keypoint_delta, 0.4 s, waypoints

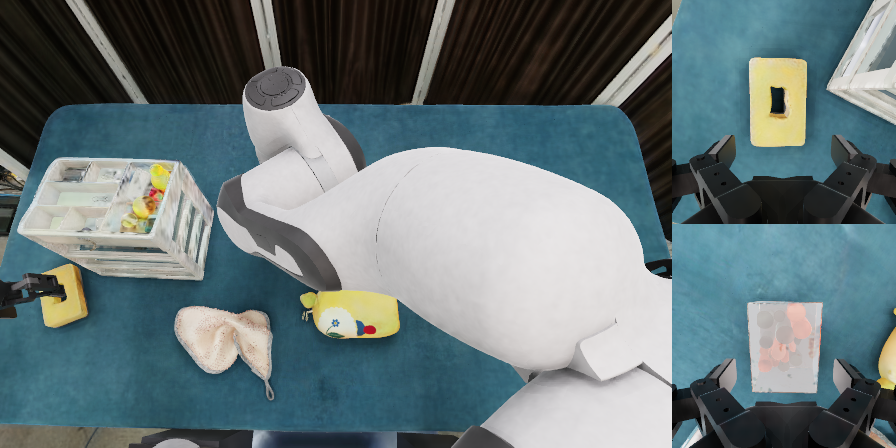R -72 711 307, 0 100 0, 52 0 -86, 85. L -534 740 133, 7 99 11, 91 -11 39, 85. Camera 841, -1 94 35, 100 1 0

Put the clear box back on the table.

R500500500498501503503500496 L502484498504500502496500498
